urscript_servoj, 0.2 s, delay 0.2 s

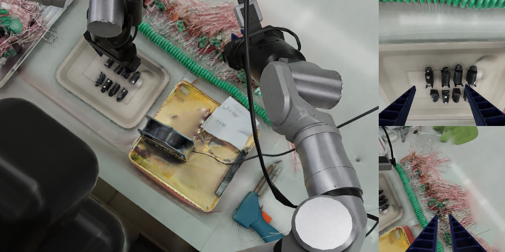R joints -97 -62 97 -87 54 -28 57, 518 -67 219, 35 61 -71, 87 -50 -1, 20. L joints -75 50 -84 -87 87 70 33, 345 163 41, -11 0 -99, 2 -100 0, 79. Camera 156 -201 1197, 14 10 -98, 58 -81 0
servoj([-1.6967, -1.0824, 1.7003, -1.5207, 0.9457, -0.4828, 0.9986]) # right
rq_move(207) # right
servoj([-1.3089, 0.8680, -1.4672, -1.5149, 1.5183, 1.2286, 0.5822]) # left
rq_move(61) # left

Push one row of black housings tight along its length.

rq_move(208) # right
servoj([-1.3149, 0.8646, -1.4771, -1.5644, 1.4719, 1.2071, 0.5214]) # left
rq_move(1) # left
